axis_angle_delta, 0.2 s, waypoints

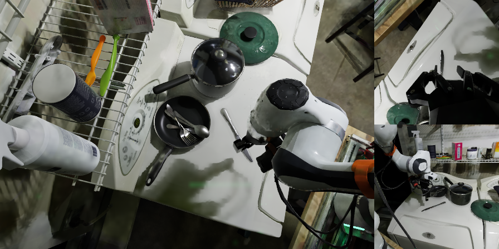R 415 15 118, -9 6 -99, 57 82 0, 60. Camera 522 235 843, 13 -23 -96, -87 -50 0

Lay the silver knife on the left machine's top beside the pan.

position: -0.7 -0.4 1.6; rotation: -0.78 -0.61 -0.15 0.9; gripper: 6.0
